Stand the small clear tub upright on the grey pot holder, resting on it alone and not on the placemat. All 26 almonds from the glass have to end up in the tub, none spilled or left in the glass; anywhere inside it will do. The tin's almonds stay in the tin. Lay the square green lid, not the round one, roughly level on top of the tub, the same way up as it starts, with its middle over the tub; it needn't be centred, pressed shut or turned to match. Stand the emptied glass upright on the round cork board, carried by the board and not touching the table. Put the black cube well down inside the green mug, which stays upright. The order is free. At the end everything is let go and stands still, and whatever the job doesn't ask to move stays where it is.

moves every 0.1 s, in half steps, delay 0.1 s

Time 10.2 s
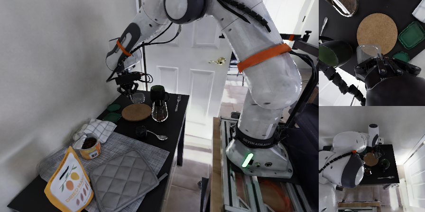C532 R451622457510599502406510467007e527498390

R519470405504486498494
R518474421504488498494
R516474417501488498494
R515474415503488500494
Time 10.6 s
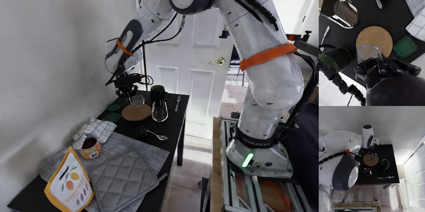C532 R452621446510599503408510463007e529492385

R515474407503486500494
R514474426503488500494
R515474422503488500494
R514474419503488500494
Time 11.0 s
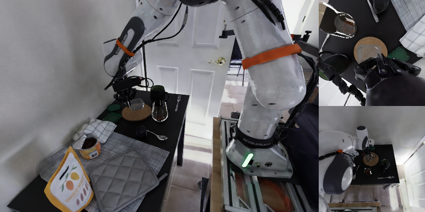C532 R452620434510599503410510458007e531488381

R514474409503486500494
R513476428503488500494
R512476422504488501494
R513476421504486501494
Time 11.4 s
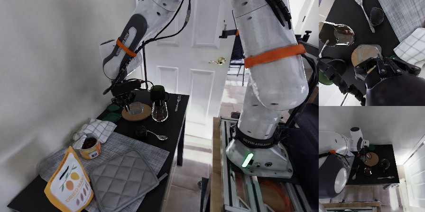C532 R453619422510599503412510454007e533484376

R513476411506486499494
R512476429506488499494
R510476425504488501494
R509476423504486501494
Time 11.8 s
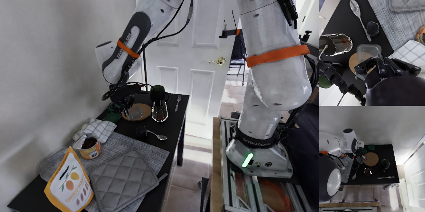C532 R453619410510599504414510450007e536482372

R511478414504486501494
R509478433504488501494
R510478428504488501494
R510478425504486501494
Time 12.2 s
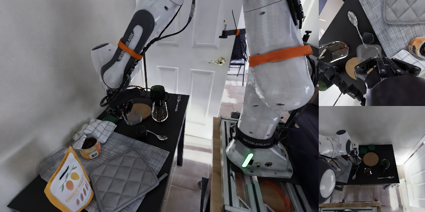C532 R454618398510599504416510446007e537479369

R510478415504484501494
R507478433504488501494
R507478429504488501494
R507478426504486501494
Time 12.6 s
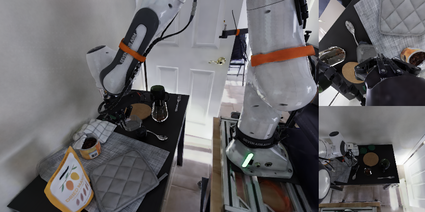C532 R454618387510599504419511442007e539478365

R507480416504484501494
R505480435506488502494
R505482432505488504494
R506482428505486504494
